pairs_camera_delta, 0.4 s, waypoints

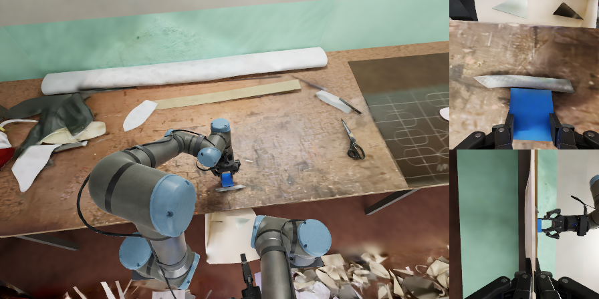R 78 452 974, -20 -85 49, -2 -49 -87, 4. L 8 132 1095, 7 74 67, -98 17 -8, 44. Camera 1039, -2 -51 -86

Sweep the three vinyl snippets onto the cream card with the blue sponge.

R: position x=-1 y=+0 z=+0 rotation rx=-0.8 ry=+0.0 rz=-0.3 grip=-4 | L: position x=+10 y=+77 z=-46 rotation rx=+0.2 ry=+0.2 rz=+0.6 grip=-41
